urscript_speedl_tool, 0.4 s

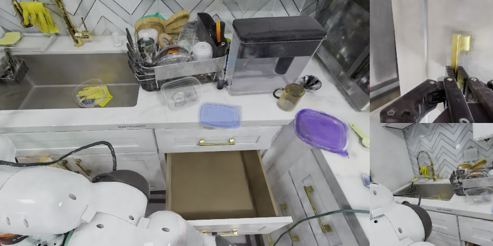R 125 943 121, -4 66 75, -1 -75 66, 10. Camera 569, 0 79 61, 100 0 0

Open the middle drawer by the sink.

speedl(in_tool([0.000, -0.019, -0.018, 0.00, 0.00, 0.00]), a=5)
rq_move(255)
